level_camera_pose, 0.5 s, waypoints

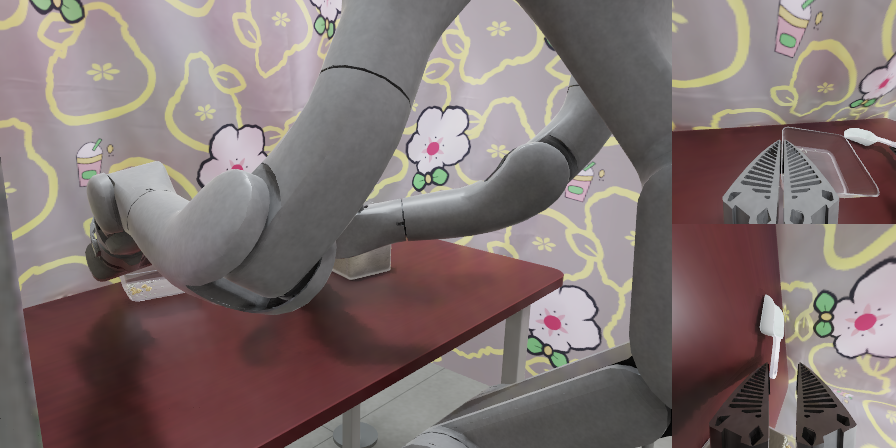R -91 379 1254, -24 34 91, -20 -93 30, 49. L -365 361 1012, -33 50 80, 86 -19 48, 3. Camera 438, 0 27 96, 100 0 0
R477595563476534591480407530049 L409590503467550580586481548003

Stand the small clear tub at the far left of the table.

R478592558476534591480407530050 L399590488451551571573480565000
